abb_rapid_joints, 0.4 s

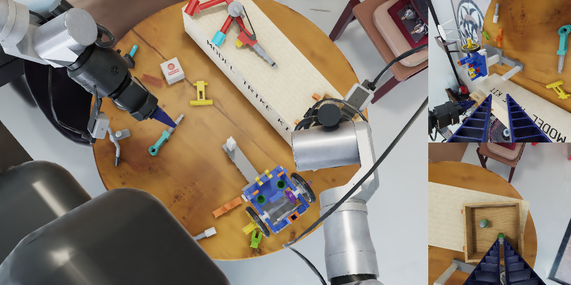R joints -61 -19 60 -59 -40 60 -46, 487 -45 191, 39 9 -92, 21 -98 0, 8. L joints -22 76 -68 -100 152 22 -46, 247 189 218, 15 -71 -69, 7 70 -71, 25. Camera 166 -33 1312, 11 12 -99, 74 -67 0
T_ROB_R: MoveAbsJ [-60.9,-18.5,60.0,-59.3,-39.5,60.2,-45.8], vmax, fine, tool0;
T_ROB_R: g_MoveTo 7.8;
T_ROB_L: MoveAbsJ [-22.0,76.2,-68.1,-99.7,152.1,22.4,-46.4], vmax, fine, tool0;
T_ROB_L: g_MoveTo 24.7;

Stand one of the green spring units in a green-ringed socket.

T_ROB_R: MoveAbsJ [-61.1,-18.5,60.0,-59.1,-39.7,60.2,-46.0], vmax, fine, tool0;
T_ROB_R: g_MoveTo 0.0;
T_ROB_L: g_MoveTo 24.3;
